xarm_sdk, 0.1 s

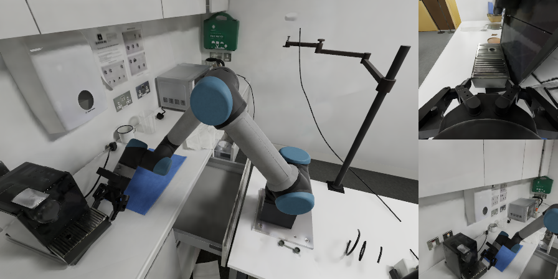R 633 378 59, 11 80 -59, 99 -13 0, 85. Camera 112 657 707, 27 -77 -58, -94 -33 0
arm.set_servo_cartesian([633.3, 378.1, 59.0, 179.7, -54.0, 82.5])
arm.set_gripper_position(849)

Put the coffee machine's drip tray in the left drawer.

arm.set_servo_cartesian([632.0, 393.8, 55.0, 180.4, -53.8, 81.1])
arm.set_gripper_position(850)
